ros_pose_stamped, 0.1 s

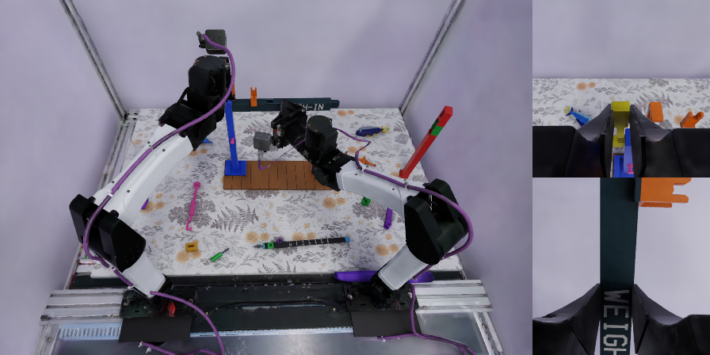R 438 -39 318, 82 57 -3, 1 3 100, 28. L 449 128 406, 99 0 -14, 0 -100 1, 15. Camera -199 42 899, 57 -4 -82, -3 -100 2
right_pose: {position: {x: 0.4382, y: -0.0386, z: 0.3182}, orientation: {x: 0.326, y: 0.637, z: 0.614, w: 0.332}}
right_gripper: {position: 0.0281}
left_pose: {position: {x: 0.4485, y: 0.1285, z: 0.4062}, orientation: {x: 0.754, y: 0.000, z: 0.657, w: 0.003}}
left_gripper: {position: 0.0146}

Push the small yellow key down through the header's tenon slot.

right_pose: {position: {x: 0.4381, y: -0.0386, z: 0.3180}, orientation: {x: 0.326, y: 0.637, z: 0.614, w: 0.332}}
right_gripper: {position: 0.0000}
left_pose: {position: {x: 0.4495, y: 0.1273, z: 0.4030}, orientation: {x: 0.757, y: -0.005, z: 0.654, w: 0.001}}
left_gripper: {position: 0.0000}
